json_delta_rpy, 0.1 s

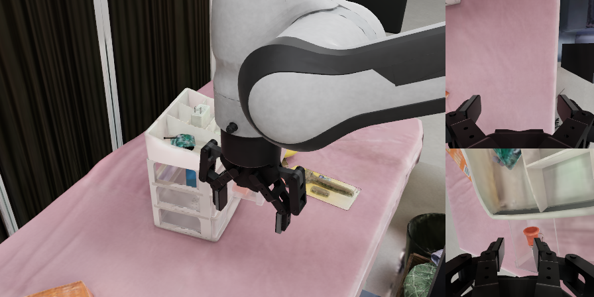R 488 -24 240, -3 62 -78, -6 -78 -62, 34. L 332 246 309, -1 -1 -100, -100 1 1, 85. Camera 114 689 760, 42 -71 -57, -87 -50 -1

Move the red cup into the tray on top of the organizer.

{"right": {"position": {"x": -1.1, "y": -0.2, "z": -5.4}, "rotation": {"roll": 0.7, "pitch": -0.2, "yaw": 1.0}}}
